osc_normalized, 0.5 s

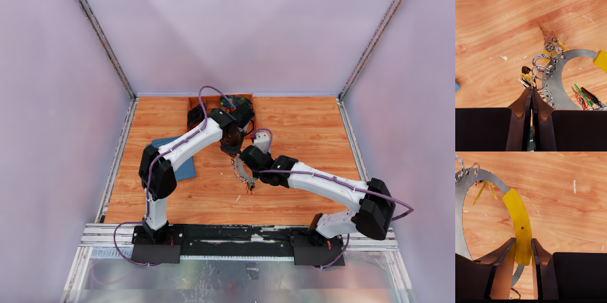R 238 -86 143, 70 6 -71, 16 -98 8, 18. L 284 13 157, 25 -17 -95, -36 -93 7, 2. Camera -167 19 944, 51 2 -86, 1 -100 -1

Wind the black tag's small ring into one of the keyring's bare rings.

[0.006, -0.001, -0.001, 0.000, 0.000, 0.000, 1.00, 0.005, -0.009, 0.015, 0.000, 0.000, 0.000, 1.00]
